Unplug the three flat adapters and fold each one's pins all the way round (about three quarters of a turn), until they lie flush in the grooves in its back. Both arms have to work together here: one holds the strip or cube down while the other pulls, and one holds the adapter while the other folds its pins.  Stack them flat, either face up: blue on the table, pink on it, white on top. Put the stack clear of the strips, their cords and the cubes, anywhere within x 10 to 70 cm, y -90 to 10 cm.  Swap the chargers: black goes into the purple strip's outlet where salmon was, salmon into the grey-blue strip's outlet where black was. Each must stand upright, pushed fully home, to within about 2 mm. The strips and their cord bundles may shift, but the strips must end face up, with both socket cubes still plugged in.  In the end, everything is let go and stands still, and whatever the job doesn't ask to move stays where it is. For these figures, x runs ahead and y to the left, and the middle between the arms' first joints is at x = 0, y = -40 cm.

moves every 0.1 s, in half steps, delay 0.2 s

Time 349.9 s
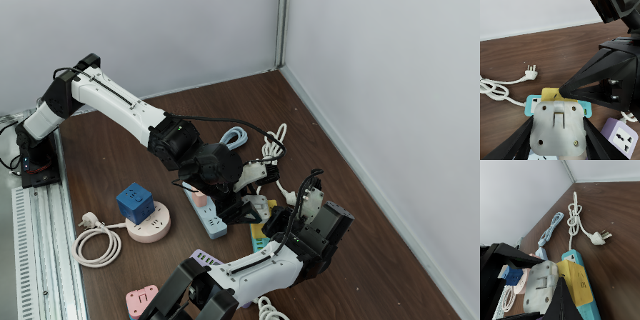C547 R521695402467538587577564501000 L512696402570571509514499401064

R489556491489500511500 L506480502498498494490
R489556491489500511500 L510460499497498490490
R489554491491500511500 L516446499495496478490
R489554491491500511500 L520432497494496468490
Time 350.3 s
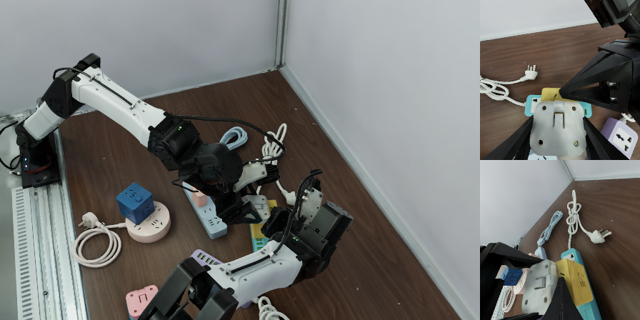C547 R521696402467539586576564500000 L512696402570571509514499401064

R485570487485500513500 L520434499496496462490
R481584483479502517500 L518434499494496460490
R479598477473502520500 L518432497494498460490
R476612473469504522500 L518432497494500460490
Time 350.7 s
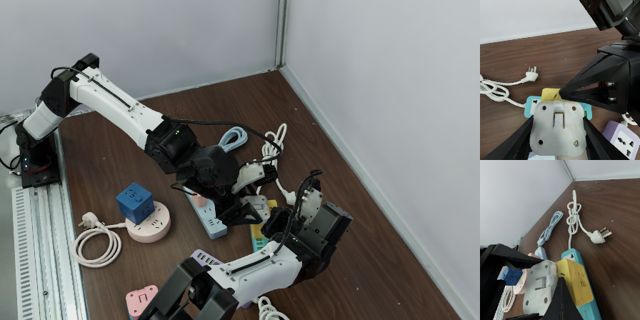C547 R521696402467538586577564500000 L512697402573567511516499401064

R476612473469504522500 L518432497494500466490
R476610473469504522500 L518430497494500464490
R476608475469504522500 L518430497494500464490
R476608475469504522500 L518430497494500466490
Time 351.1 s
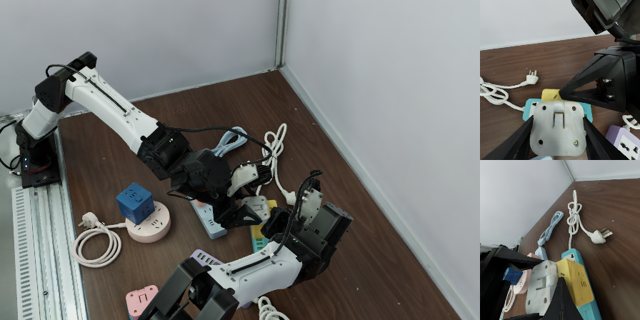C547 R521696402467538586577564501000 L511697401579560512516498401064

R476608475469504522500 L518430497492500470490
R478608475469504522500 L518430497491500477490
R476608475469504522500 L518430497489500477490
R476608475469504522500 L522418497486498475490
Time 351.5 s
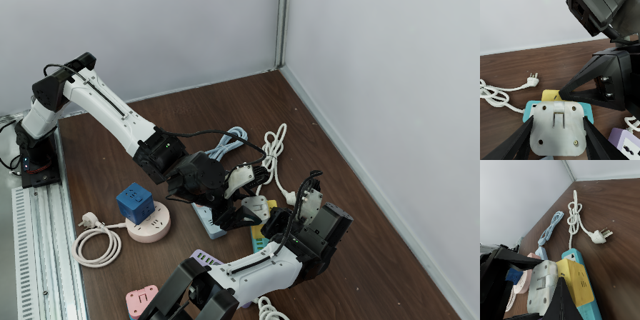C547 R520696402467538586576565501000 L511697401582555512515500401064

R476608475469504522500 L524408495486498471490
R478608475469504522500 L526402494484498469490
R476608475469504522500 L526402494484498469490
R478608475469504522500 L528396494484498469490
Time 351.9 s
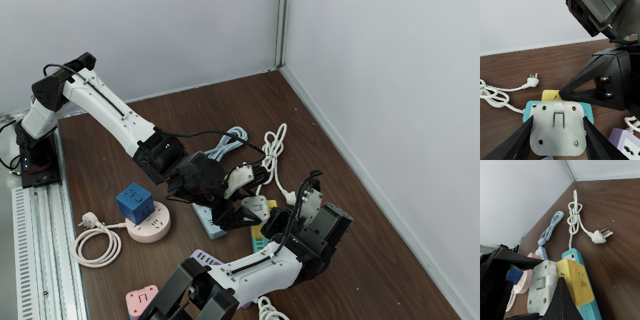C547 R520696402467538586576565501000 L511697401583555512515500401064

R476608475469504522500 L528390494484496467490
R476608475469504522500 L530384494482496465490
R476608475469504522500 L532378494482496463490
R476608475469504522500 L532372494482496461490
R476608475469504522500 L532372494482496461490
R478608475469504522500 L532372494480496461490
R478608475469504522500 L532372494480496461490
R476608475469504522500 L532372494480496461490
R476608475469504522500 L532372494482496461490
R476608475469504522500 L532372494480496461490
R476608475469504522500 L532374494480496461490
R478608475469504522500 L532376494480496461490
R476608475469504522500 L532378494480496463490
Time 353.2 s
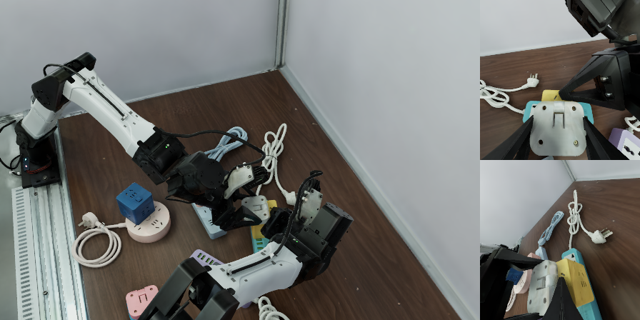C547 R520696402467538586576565501000 L511697401583555512515500401064

R476608475469504522500 L532384494480496463490
R476608475469504522500 L518454495491498485490
R474608476469504522500 L504584494509504517490
R474608476469504522500 L499686486525506543490
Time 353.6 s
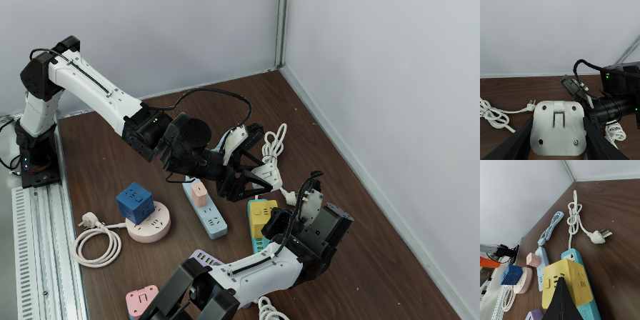C547 R521696402467537587576564502000 L515664402595529509516479403064

R476608475469504522500 L497708484527508550490
R476608475467504522500 L493686488525508547490
R476608475467504522500 L489640491520508539490
R476608475467504522500 L488584495514506525490
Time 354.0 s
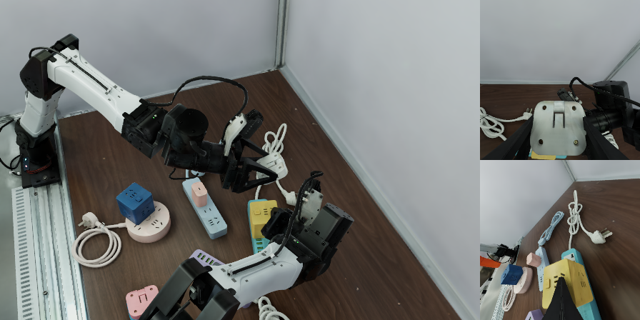C547 R521696402466537587576565502000 L517667401595528510516479404064

R476606475467506522500 L490538499507502514490
R476608475467506522500 L494512500504500506490
R476608475467504522500 L496506500
R476608475467504520500
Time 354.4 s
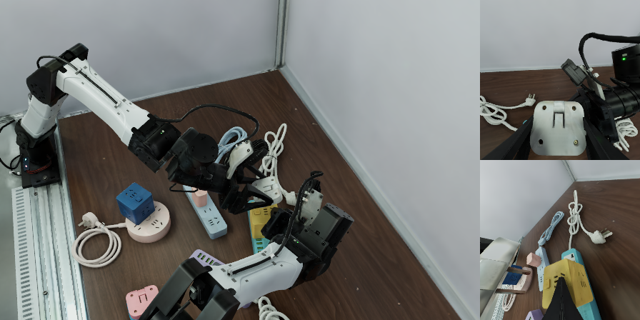C547 R521696402466537587576565502000 L516680400591539509516487402064

R476608475467504520500
R476608475467506522500
R476608475467506522500
R476608475467506522500
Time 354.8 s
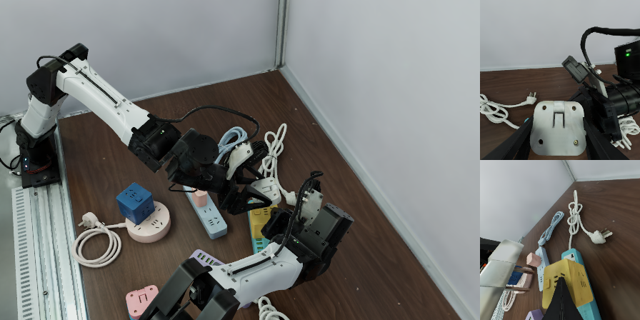C547 R521696402466537587576565502000 L515681401591541510516488402064

R476608475467504520500
R476608475467504520500 L482482499494500498490
R476608475467504522500 L462470498488500499490
R481578483477504515500 L454468501478502497490
R487548489487502509500 L456450499464502494490
R490530493492500504500 L468428496455502489490
R494504498500498500500 L479422491449502485490
R500476504508498496500 L481432489445504485490
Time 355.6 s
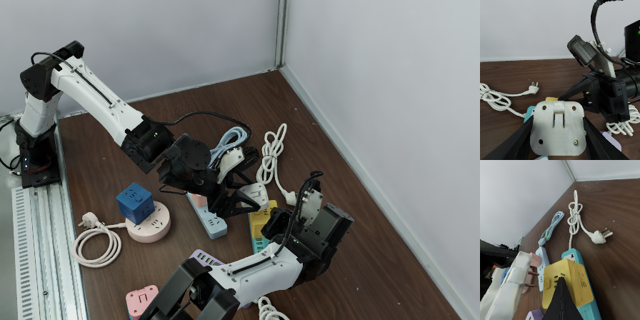C547 R521696402466537587576565502000 L509686402589546508516486402064

R505458510513496491500 L484444493447504487490
R505460510513496491500 L482448495443504487490
R504462508513496491500 L484442499437504486490
R504462508511496491500 L482436501431504486490
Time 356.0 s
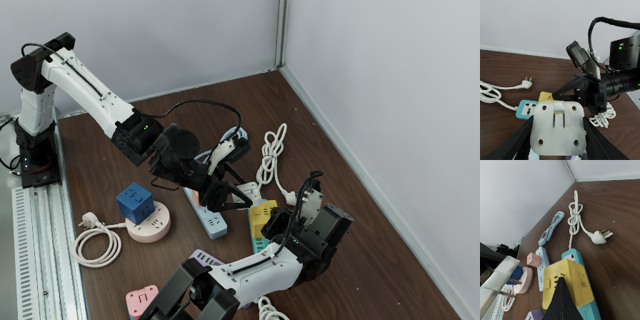C547 R520696402466537587576564502000 L505684400589545499515468406064

R504462508511496491500 L482430499427504484490
R504462508511496491500 L482426497425504483490
R504462508511496491500 L480426495425506483490
R513446485511496491500 L480428493425506483490
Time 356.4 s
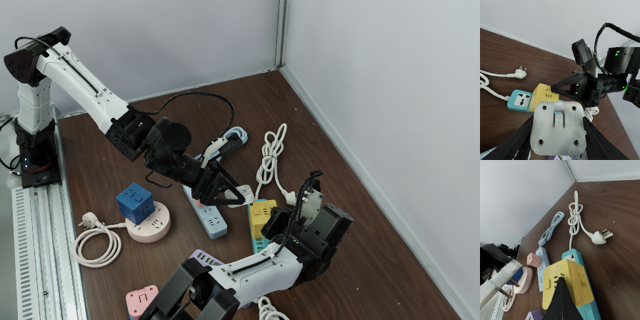C547 R521696402466537587577564503000 L502685401589544489516447417064

R520430463511498491500 L480428493425506485490
R521418443511498481500 L480424495425506483490
R514408429510498469500 L480424495425506483490
R500414436511498455514 L478422495425506483490
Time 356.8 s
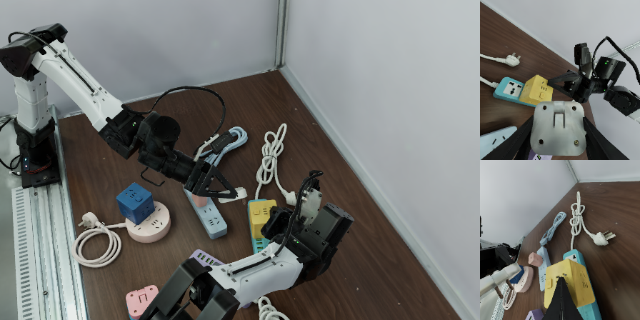C547 R520695401465535587577564505000 L498686402590538478516425435064

R481434453509498447508 L478422495425508483490
R472462470507498443509 L476420497425508481490
R475482479504500440500 L476418499425508481490
R477486487506502434500 L476418499427508480490
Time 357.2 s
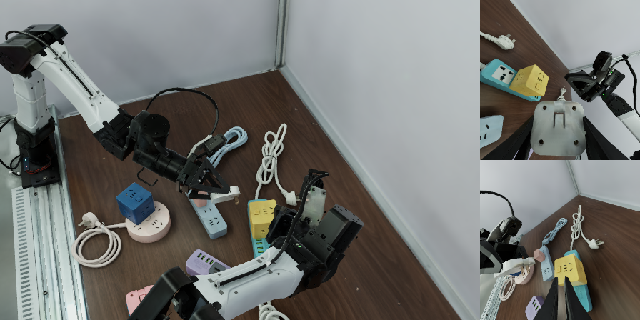C547 R521683393471536589587549508009 L494686401590530469515410459064

R481478489508502429500 L476416499429508480490
R483468489510504427507 L484418499445506481490
R489460489511504425507 L490426501461506482490
R489460489512504427505 L496434500475504483490
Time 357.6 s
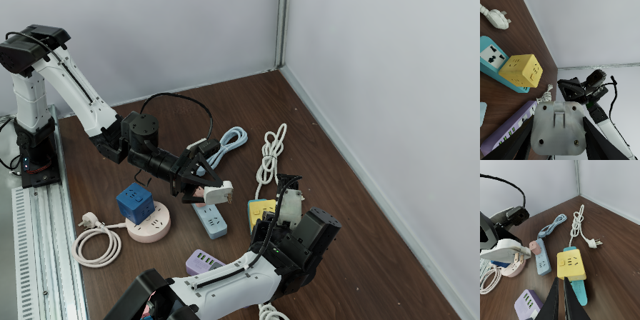C547 R514685390478542588596528511010 L491685401591518462513402485064

R491464489510504427500 L494446502483504487490
R491466489510506427506 L494454502487504489490
R489468489510506427506 L494460502489504491490
R489466487510506427505 L494462504491504491490
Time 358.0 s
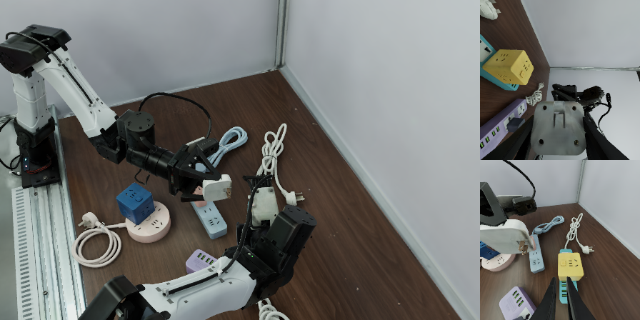C547 R509683389489544589599499513017 L491681400591511461510401495064

R491464487512506427500 L496466504494504492490
R493462486512506427506 L498476502496502494490
R493462486512506427506 L500490500
R493462486512506429509 L500504498
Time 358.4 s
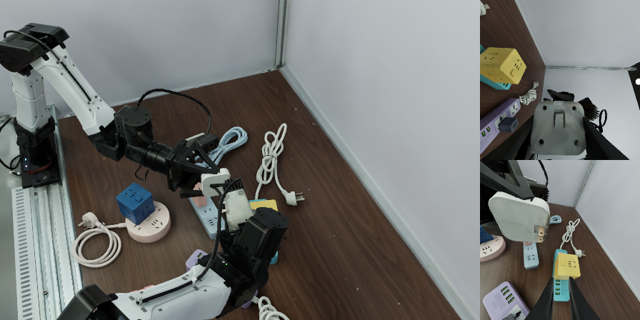C547 R503682387500543590594470514023 L491677401591506459506400499064

R491460487512508429506 L500510498
R491460485512508429500 L500510498
R491458485514508429500 L500510498
R493458484514508429506 L500510498
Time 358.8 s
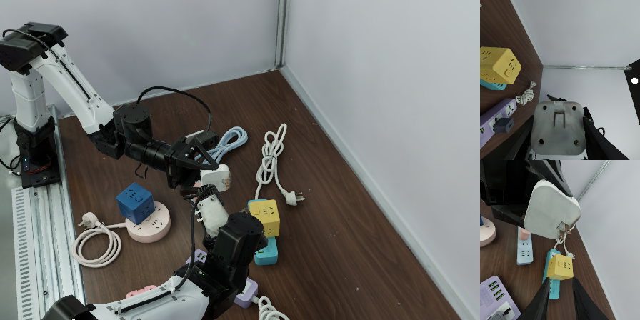C547 R499682386510539592582445515032 L490675401591505459505400500064

R493458484514508429506 L500510498
R491456485514508429500 L500508498
R489454483514508429500 L500508498
R491452483516510429500 L500508498
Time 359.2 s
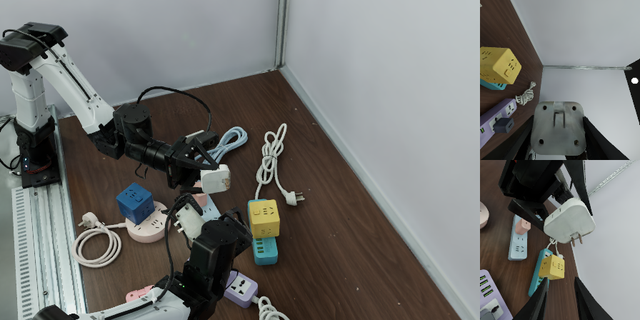C547 R495681384518532593563423514038 L490675401591505459505400500064

R491452481516510429500 L500508498
R491452481516510429500 L500508498
R489452481516510431500 L500508500
R498450500516510437500 L502508500
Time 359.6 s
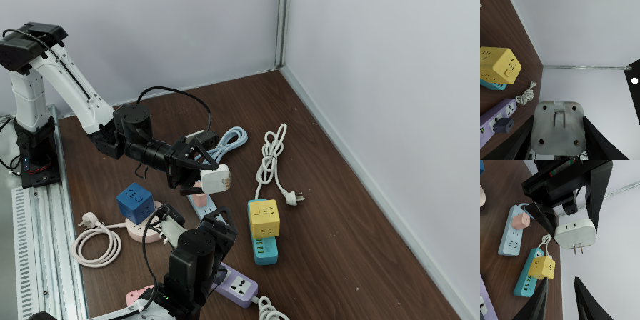C547 R490680383524523594538408513038 L490675401591505459505400500064

R505450516517510445500 L502508500
R513456521515510457500 L502506500
R519474523510510471500 L502506500
R525474522509510481500 L502506500
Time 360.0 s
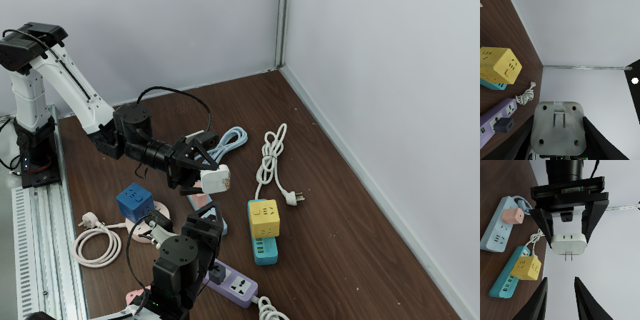C547 R488678384527512596513401508038 L490675401591505459505400500064

R525466522511510487500 L502506500
R523466523511510489500 L502506500
R521474521508510494500 L500504500
R521480521508510494500
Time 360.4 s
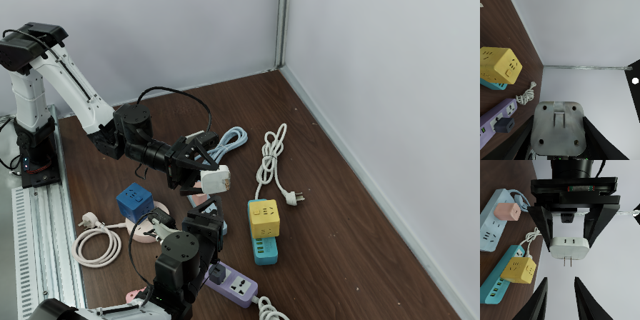C547 R489678388528509596505400508038 L490676401591505459506400500064

R521478519506510496500
R521482513506510496500
R518484507506510496500
R516486503504510496500
